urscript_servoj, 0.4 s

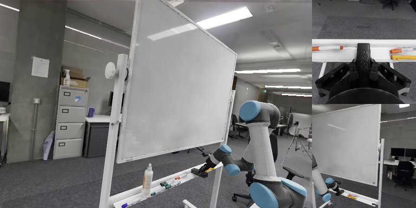R joints -203 -69 142 -193 -76 -22, 512 -7 27, 53 3 -84, 5 -100 0, 42. Camera -119 1051 568, 78 -63 -6, -61 -78 15
servoj([-3.5390, -1.1974, 2.4721, -3.3649, -1.3338, -0.3845])
rq_move(130)

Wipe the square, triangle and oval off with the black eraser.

servoj([-3.5390, -1.1947, 2.4716, -3.3678, -1.3350, -0.3845])
rq_move(40)
